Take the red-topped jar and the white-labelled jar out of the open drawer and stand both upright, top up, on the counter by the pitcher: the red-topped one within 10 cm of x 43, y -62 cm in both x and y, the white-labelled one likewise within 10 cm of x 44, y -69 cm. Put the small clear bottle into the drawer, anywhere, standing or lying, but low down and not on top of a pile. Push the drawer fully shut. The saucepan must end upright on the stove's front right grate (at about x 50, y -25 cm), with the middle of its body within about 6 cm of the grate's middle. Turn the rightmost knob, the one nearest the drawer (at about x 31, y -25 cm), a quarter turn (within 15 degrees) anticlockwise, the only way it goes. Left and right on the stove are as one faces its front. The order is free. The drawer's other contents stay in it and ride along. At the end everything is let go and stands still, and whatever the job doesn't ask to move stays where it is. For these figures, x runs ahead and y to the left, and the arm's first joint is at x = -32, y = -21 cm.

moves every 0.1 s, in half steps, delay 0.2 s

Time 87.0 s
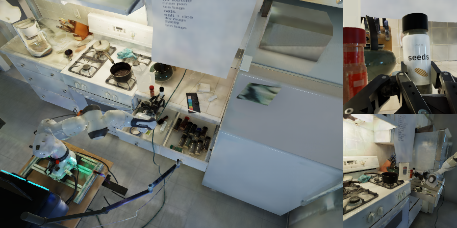C555 R481847540546471584588503452036e382783432

R503524503
R503518503
R505512504
R507508505
R507506505
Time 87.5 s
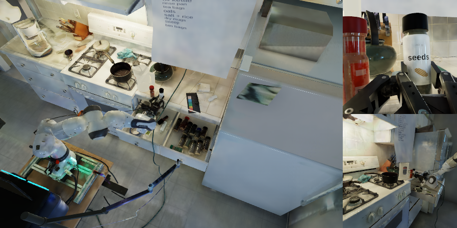C555 R480850540547473584588504452036e383785432

R507506505
R505506504
R503506503
R502504501
hold
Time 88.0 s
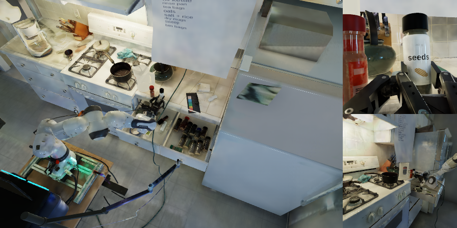C555 R481850540547471584588504452036e383786433

hold
R498496499
R498496499
hold
hold
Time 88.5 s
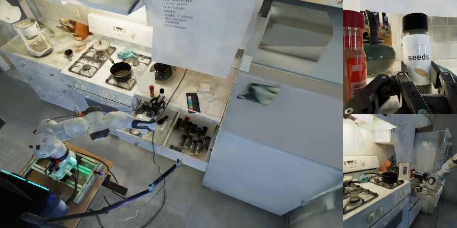C555 R481851541546471584588504453036e383788433

R498498499501498503521
R498498499501498503521
R498498499502500501521
R501498498500500500514
R501500498500500500506
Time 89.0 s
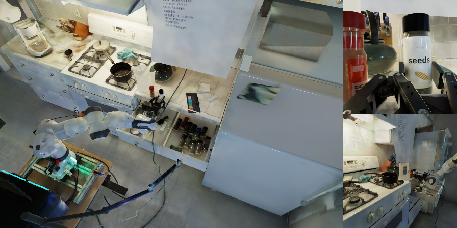C555 R481851541546470584588504453046e383788433

hold
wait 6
R493490489485502505500
R487478478471502510500
R474468460456502515500
R461458445447500516500
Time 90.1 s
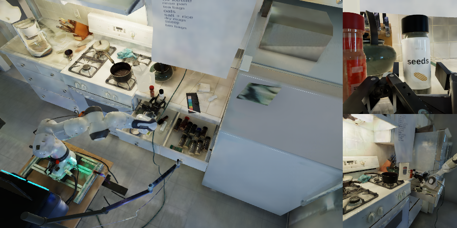C555 R482851540546472584588504453056e382786432

R441462429448496519500
R424472418450494520500
R415488408456492520460
R411500402461494519460
R411508402468494516460
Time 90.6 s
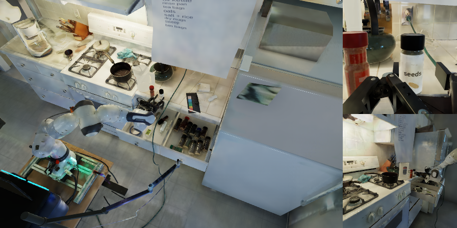C555 R478845533546499589589500454055e377765428

R412510405474496514460
R415514408479498511465
R417516409482498508475
R418514412485498507484
R420512412487498506493
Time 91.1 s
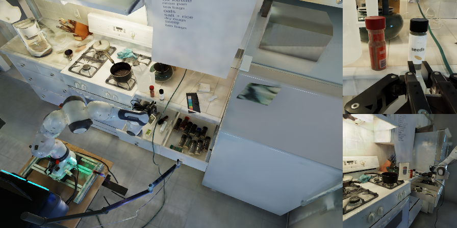C555 R465847518542516589590499457012e368750424

R420506412490500505500
R421504415492500504500
R421502415492498504500
R421502415493498502500
R423502416493498502500
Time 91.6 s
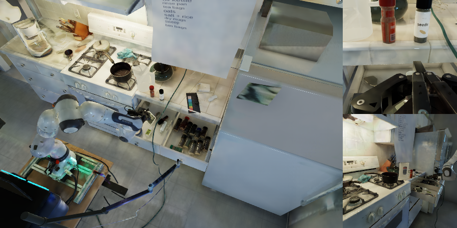C555 R452852502540526588591501458000e360741420

R425502416493500502500
R425502416492500499500
R426500417492498499500
R426498417493498497500
R428498418493498497500
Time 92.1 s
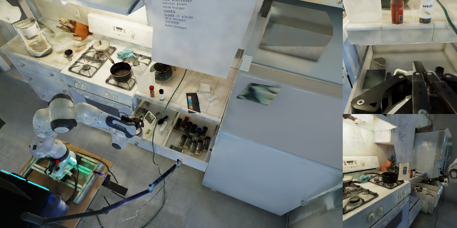C555 R440856488538531587591502459000e354736417

R428498418493500497500
R428500418493500497500
R428500418493498497500
R430498418493498497500
R432500419493498497500
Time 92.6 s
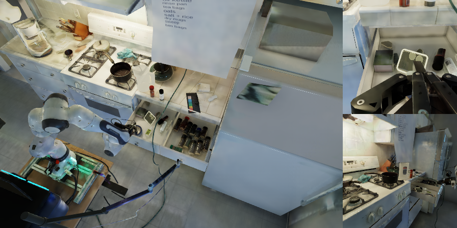C555 R429860476536536586592502460000e349732414

R433502422493500495500
R437514427493500495500
R442528433493500495500
R456546447496500494500
R468562460498500495500
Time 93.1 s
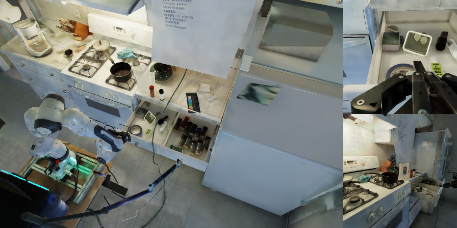C555 R416865461534542584592503461000e346730411

R483580477500500494500
R494594487
R506598496500500494500
R520596499500502494500
R530570511500504494500
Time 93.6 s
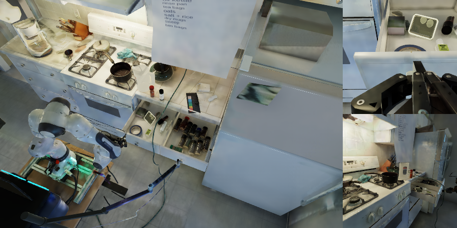C555 R409877457533543584593502463000e353735408

R537546522500504494500
R537524527500504494500
R536510530498504493500
R531504531498504493500
R528504528498504493500
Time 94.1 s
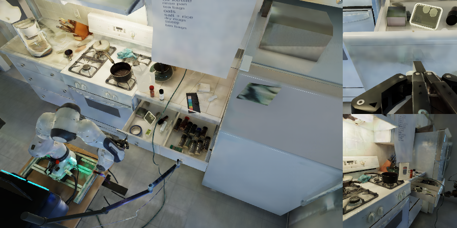C555 R412886460533542585593503463000e362743407

R531504537496504494500
R536504548496502494500
R541504562496502494500
R545504573496502494500
R551504585498502495500
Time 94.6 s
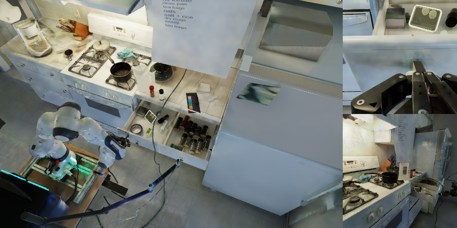C555 R414886465533542585593502462000e363744410

R556504596498502495500
R558504603
R559504605
R559504605
R560504603
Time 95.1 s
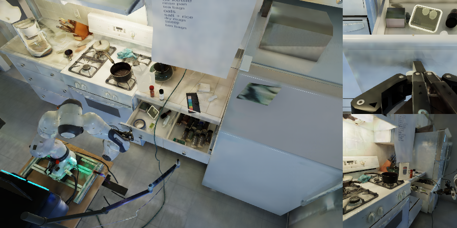C555 R420886478533542584593501463000e365745415

R558504603
R558504603
R558504603
R558504603
R560504603
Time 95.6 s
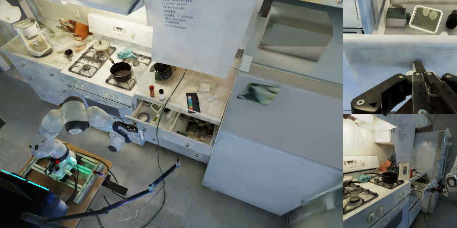C555 R427886497533542585593500464000e367749423

R560504603
R559504605
R561504606
R561504606500506500500
R561504606500506500500
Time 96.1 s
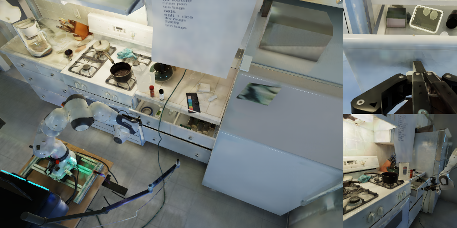C555 R434886512533542585593500464000e369753430

R560504608500506500500
R560504608501506498500
R560504603501506498500
R556504596501506498500
R548504578500508500500
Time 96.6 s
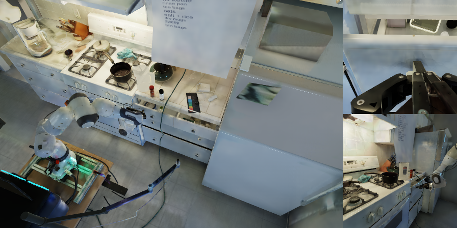C555 R440886528533542585593500464000e371759438

R542504565500508500500
R538504553500508500500
R533504538500506500500
R530504535500506500500
R527504531500506500500
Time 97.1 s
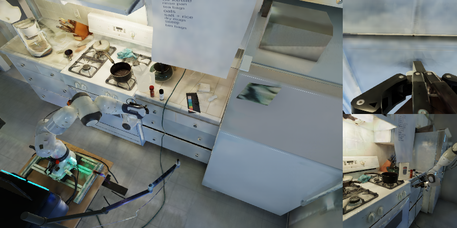C555 R445886539533542585593500464000e372765444

R524506533
R521506529
R519506529
R519506529
R520506531
